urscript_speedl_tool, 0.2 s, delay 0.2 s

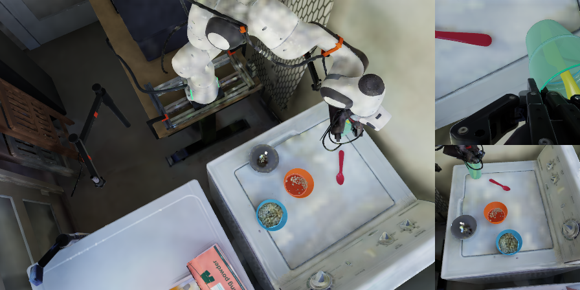R 530 1029 392, 29 96 -1, 4 0 100, 5. Camera 1158, 0 95 30, 100 0 0

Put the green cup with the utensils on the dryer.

speedl(in_tool([-0.018, -0.002, -0.059, 0.00, 0.00, 0.00]), a=5)
rq_move(255)
